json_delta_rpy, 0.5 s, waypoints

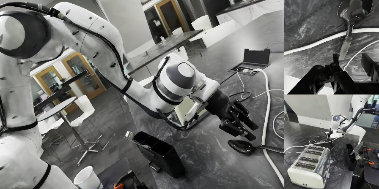R 614 -143 90, 24 -45 -86, 83 55 -5, 45. Camera 333 -548 505, 12 95 -30, 83 -26 -49

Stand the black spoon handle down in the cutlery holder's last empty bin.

{"arm": {"position": {"x": 6.3, "y": 0.5, "z": -14.1}, "rotation": {"roll": -2.6, "pitch": -5.3, "yaw": -0.8}, "grip": 0.50}}
